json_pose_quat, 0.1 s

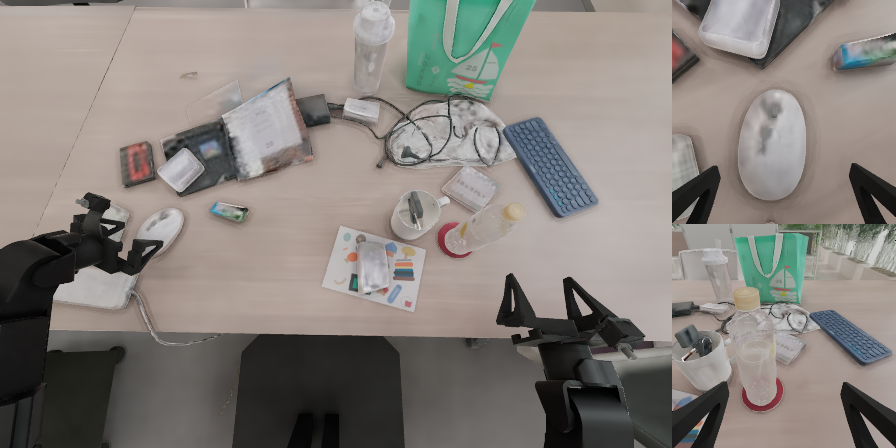R 341 -383 191, 97 -5 -25, -5 -100 1, 88. L 437 362 80, 49 -22 -84, -40 -92 1, 99. Camera 304 -64 625, 29 1 -96, 1 -100 -1
{"right": {"position": [0.341, -0.383, 0.191], "rotation": [0.017, 0.790, -0.018, 0.612], "gripper": 0.088}, "left": {"position": [0.437, 0.362, 0.080], "rotation": [0.062, 0.940, -0.194, 0.273], "gripper": 0.099}}

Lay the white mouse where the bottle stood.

{"right": {"position": [0.337, -0.383, 0.191], "rotation": [0.011, 0.794, -0.019, 0.608]}, "left": {"position": [0.439, 0.367, 0.080], "rotation": [0.054, 0.942, -0.195, 0.269]}}
